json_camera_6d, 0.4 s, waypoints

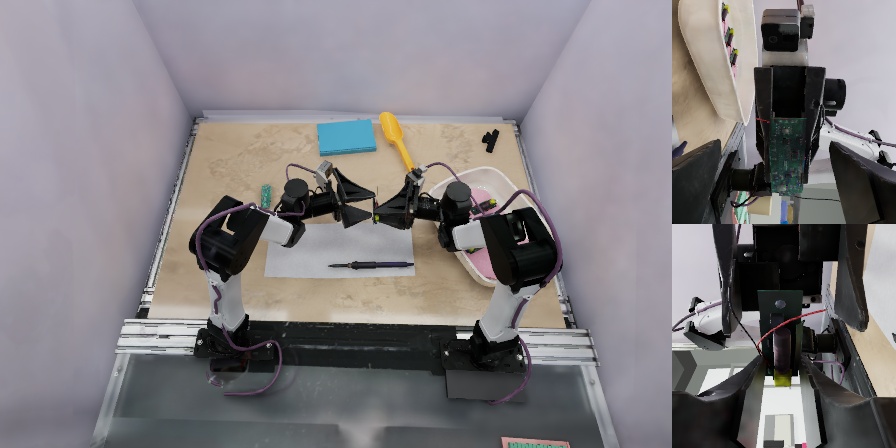R 106 -28 921, -98 -17 13, 3 50 86, 28. L 81 -51 947, 95 -26 17, 1 -52 -85, 88. Camera 977, -2 -48 -88
{"right": {"position": [0.106, -0.028, 0.921], "rotation": [0.210, -0.848, 0.487, 0.029, 0.504, 0.863], "gripper": 0.028}, "left": {"position": [0.081, -0.051, 0.947], "rotation": [-0.309, -0.813, 0.492, 0.011, -0.521, -0.854], "gripper": 0.088}}

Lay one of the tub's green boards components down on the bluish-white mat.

{"right": {"position": [0.106, -0.027, 0.920], "rotation": [0.205, -0.849, 0.487, 0.028, 0.502, 0.864], "gripper": 0.009}, "left": {"position": [0.088, -0.059, 0.943], "rotation": [-0.308, -0.819, 0.484, -0.006, -0.507, -0.862], "gripper": 0.088}}
